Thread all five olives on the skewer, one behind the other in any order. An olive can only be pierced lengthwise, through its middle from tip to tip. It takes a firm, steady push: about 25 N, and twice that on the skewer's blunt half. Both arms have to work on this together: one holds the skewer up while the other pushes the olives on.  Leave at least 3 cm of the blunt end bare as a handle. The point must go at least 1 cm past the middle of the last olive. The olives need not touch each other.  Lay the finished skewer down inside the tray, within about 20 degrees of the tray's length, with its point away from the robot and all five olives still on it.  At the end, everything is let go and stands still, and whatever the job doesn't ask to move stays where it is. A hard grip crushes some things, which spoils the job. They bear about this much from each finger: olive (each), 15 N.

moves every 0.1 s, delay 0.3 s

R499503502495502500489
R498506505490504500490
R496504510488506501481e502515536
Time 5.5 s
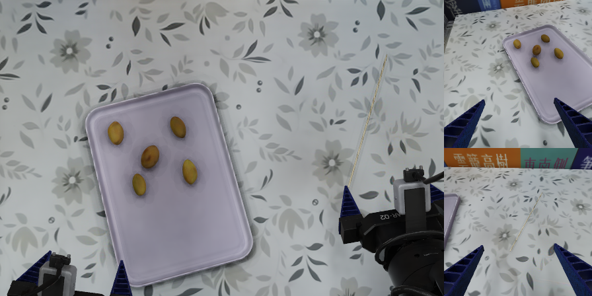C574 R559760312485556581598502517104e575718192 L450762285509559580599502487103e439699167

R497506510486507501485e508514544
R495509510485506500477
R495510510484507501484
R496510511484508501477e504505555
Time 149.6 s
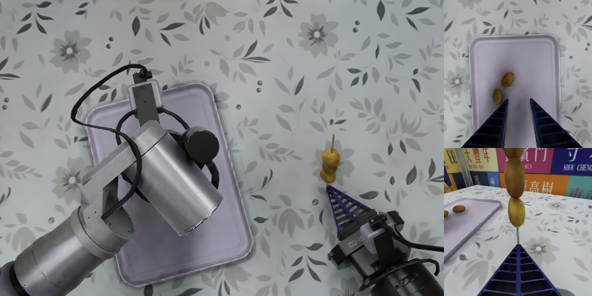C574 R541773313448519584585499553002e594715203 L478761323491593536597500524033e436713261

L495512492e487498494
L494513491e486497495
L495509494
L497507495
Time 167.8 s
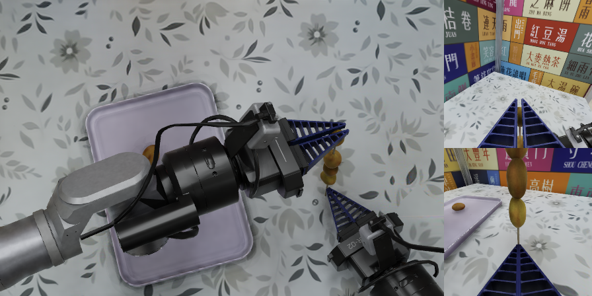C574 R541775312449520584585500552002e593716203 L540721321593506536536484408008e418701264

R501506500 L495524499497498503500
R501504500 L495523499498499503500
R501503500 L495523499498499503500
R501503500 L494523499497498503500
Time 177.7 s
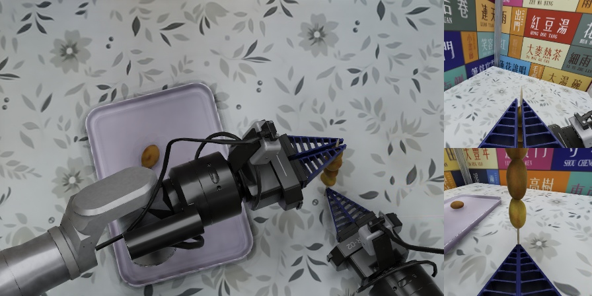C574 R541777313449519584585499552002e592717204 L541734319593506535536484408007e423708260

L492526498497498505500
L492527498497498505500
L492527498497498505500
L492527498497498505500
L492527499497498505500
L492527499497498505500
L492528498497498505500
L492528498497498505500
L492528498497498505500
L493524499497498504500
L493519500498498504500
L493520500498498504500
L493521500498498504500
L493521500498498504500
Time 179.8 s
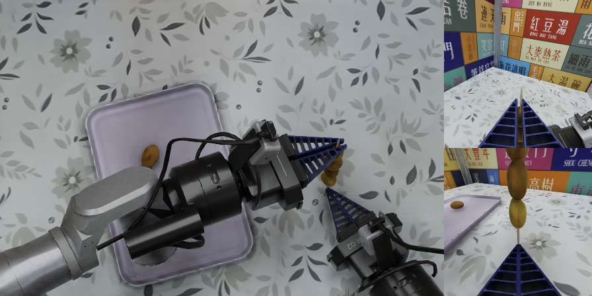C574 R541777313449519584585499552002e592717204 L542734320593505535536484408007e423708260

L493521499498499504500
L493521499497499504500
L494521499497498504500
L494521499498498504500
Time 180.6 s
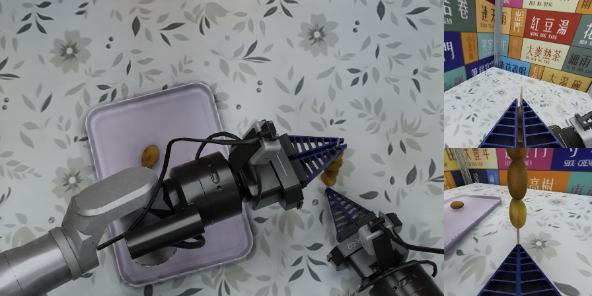C574 R541777313449519584585499552002e592717204 L542734320593505536536484408007e423708260

L493521499498498504500
L493521499498498504500
L494521499498498504500
L494521499497498504500
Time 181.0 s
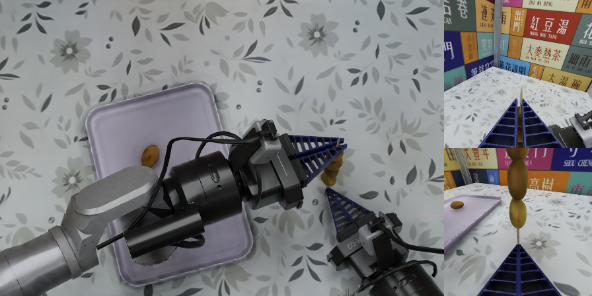C574 R541777313449519584585499552002e592717204 L542734320593505535536484408007e423708260

L494521499497499504500
L494521499497499504500
L493521499498499505500
L493521499498498505500
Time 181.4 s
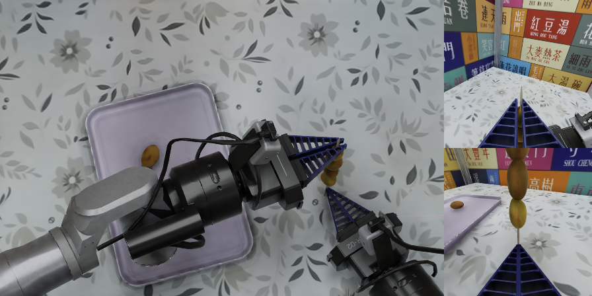C574 R541777313449519584585499552002e592717204 L542734320593505536536484408007e423708260

L493520499498498504500
L493520499498498504500
L494521499497499504500
L494521499497499504500
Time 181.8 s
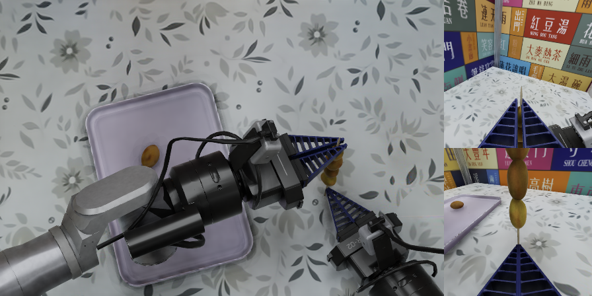C574 R541777313449519584585499552002e592717204 L542734320593505535536484408007e423708260

L494520499498498504500
L493520499498498504500
L493521499498498504500
L494521499498499504500
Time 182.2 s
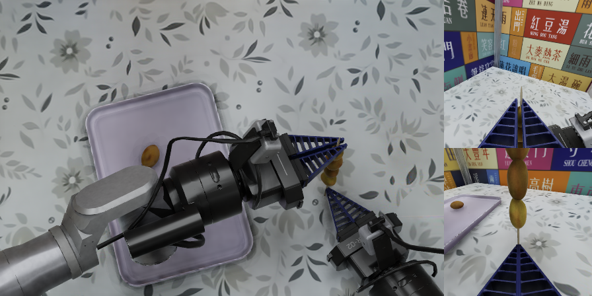C574 R541777313449519584585499552002e592717204 L542734320593505535536484408007e423708260

L494521499497499504500
L494521499497498504500
L494520499498498504500
L494521499498498504500
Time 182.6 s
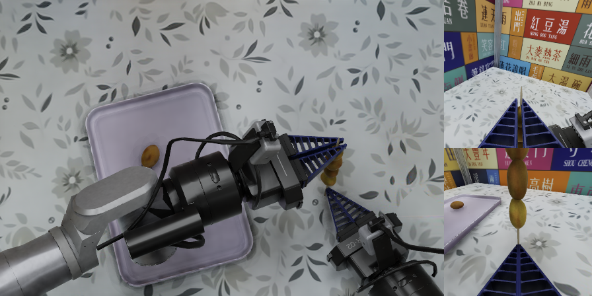C574 R541777313449519584585499552002e592717204 L542734320593505535536484408007e423708260

L494521499498498504500
L494521499497499504500
L493521499497499504500
L493521499498499505500
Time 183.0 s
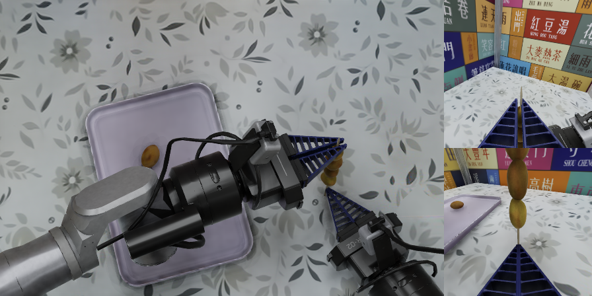C574 R541777313449519584585499552002e592717204 L542734320593505536536484408007e423708260

L493520499498498505500
L495512501498498503500
L496504502499499501500
R500496500 L497496503
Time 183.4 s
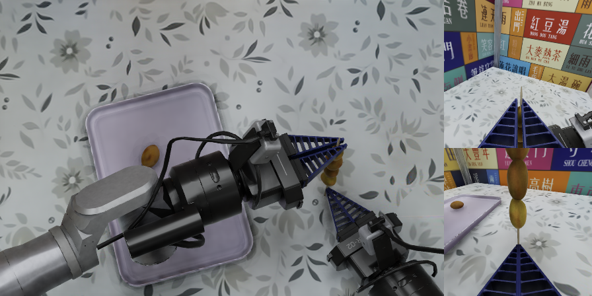C574 R541777313449519584585499552002e592717204 L542734320593505535536484408007e423708260

R500492500 L498487504500499500500
R500488500 L490483498501500500513
R501488500 L481484494500500500513
R502494499 L477491498498494502527
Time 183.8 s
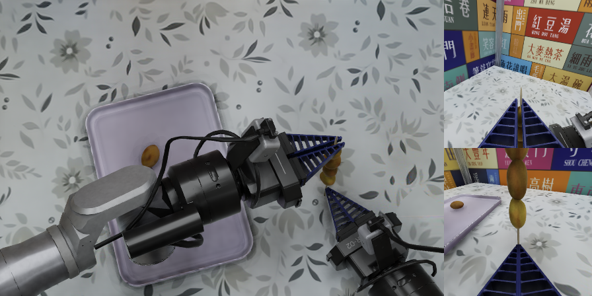C574 R541777313449520584585499552002e592717204 L541734320593506536537483408007e422707260

R502499499 L477496502496489504521
R502501499 L479498502494486505511
R502501500 L482499502493484506500
R502501500 L484501500492484506500
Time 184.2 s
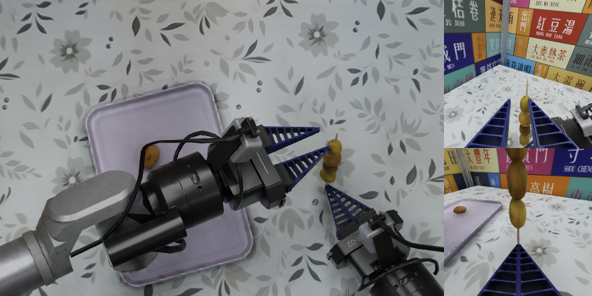C574 R541773313448519583585499553002e594715203 L533730320590510542543483411033e415704258

R502501500 L484501501492484505500
R502501500 L484502501492485505500
R502501500 L484503501492485505500
L484504501491485505500
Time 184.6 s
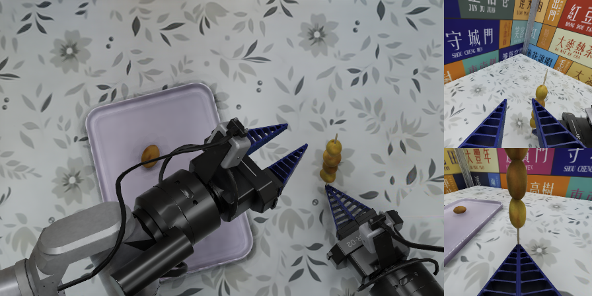C574 R541773313448519583585499553002e594715203 L524732322576524560565481426038e412706252

L484505501490485505500
L482506502489486505500
L481506502489487505500e516508505
L479508503488488506500e515505508
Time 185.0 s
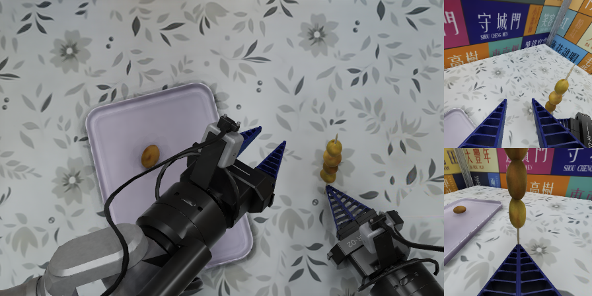C574 R541773313448519584585500553002e594715203 L516735323557540572582479447038e415710250

L478510502486489506500
L476511505486492508500
L474513505485495508500
L472515506485499509500
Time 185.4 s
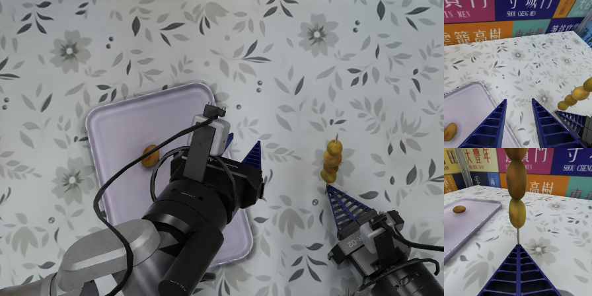C574 R541773313448519584585499553002e594715203 L507740323538559572592480467038e420711252

L471516507485501510500
L472516507486504511500
L473516506487507511500
L474517506489508512500e502488514
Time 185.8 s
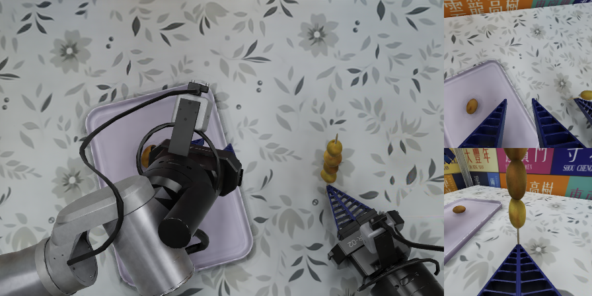C574 R541773313448519584585499553002e594715203 L496748324526578557596486475038e421707260

L475516506490508512500e505489514
L477520504493505507500
L476523505498501502500
L476525502
